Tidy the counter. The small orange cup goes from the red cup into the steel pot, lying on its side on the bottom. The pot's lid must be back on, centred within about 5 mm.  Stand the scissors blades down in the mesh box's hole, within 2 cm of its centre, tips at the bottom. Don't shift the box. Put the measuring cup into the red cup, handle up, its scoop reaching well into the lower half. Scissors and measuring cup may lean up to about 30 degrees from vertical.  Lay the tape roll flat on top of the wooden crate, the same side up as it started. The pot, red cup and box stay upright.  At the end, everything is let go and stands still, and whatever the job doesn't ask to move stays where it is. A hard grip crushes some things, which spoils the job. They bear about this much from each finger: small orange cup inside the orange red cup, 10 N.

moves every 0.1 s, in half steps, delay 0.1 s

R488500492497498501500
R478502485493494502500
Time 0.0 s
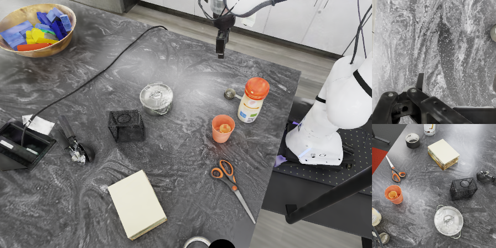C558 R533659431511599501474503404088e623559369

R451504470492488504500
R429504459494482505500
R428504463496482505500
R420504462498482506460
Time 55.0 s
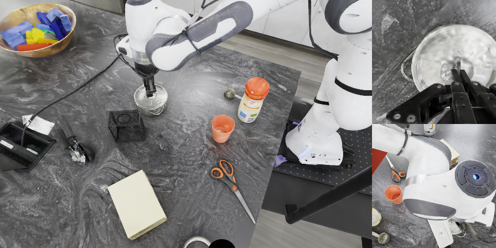C558 R464674391493600497531499405006e579568374

R522504505
R520504504
R518502503
R517502505
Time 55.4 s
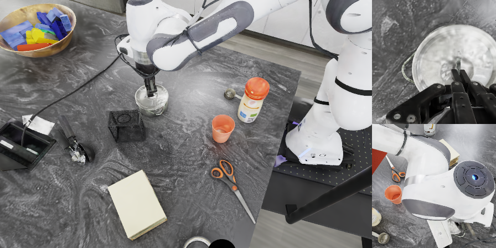C558 R464674391493600497531499405006e580568374

R513502504
R510502503
R503502503
hold
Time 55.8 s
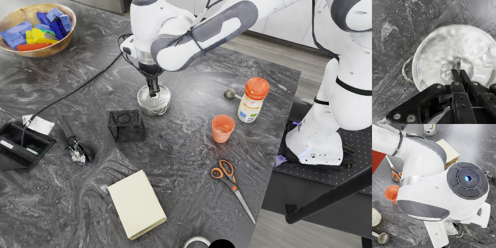C558 R466675391492600497530500405006e582567373

hold
hold
R496500501
R496500501
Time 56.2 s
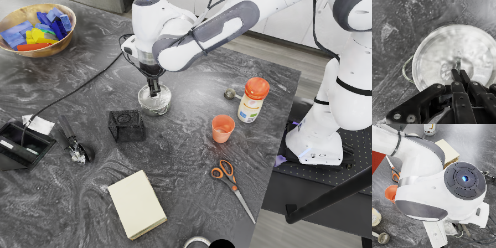C558 R467675391492600498530500405006e582567373

R496500501
R496500501
R496500501
R496500501
R496500501
R496500501
R496500499
R496500499
R496500499
R496500499
R496500499
R496500499
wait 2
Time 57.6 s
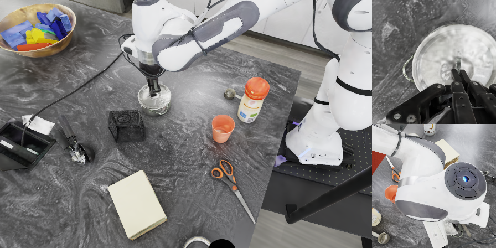C558 R467675391492600498531500405006e582567373

hold
hold
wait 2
R501500498500500500514
R501500498500500500507
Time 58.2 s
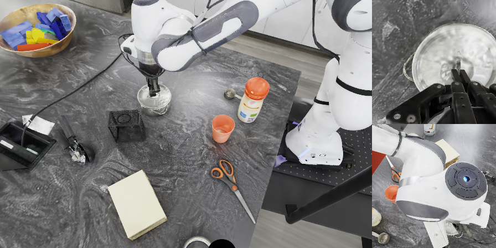C558 R466675392492600498531500405006e582567373

R501500498500500500506
hold
hold
hold
